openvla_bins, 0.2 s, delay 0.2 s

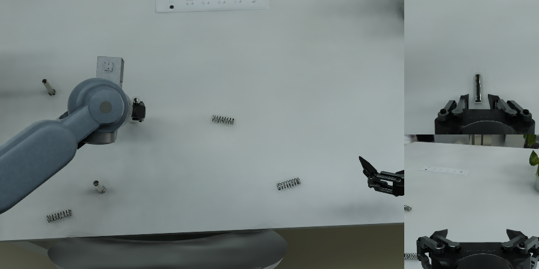R 357 30 889, -25 -52 82, 95 -28 12, 103. L -160 -50 1019, 2 -1 100, 100 6 -2, 35. Camera 968, 0 -37 -93

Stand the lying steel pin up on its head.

128 128 128 128 128 128 255 127 130 136 128 128 128 84
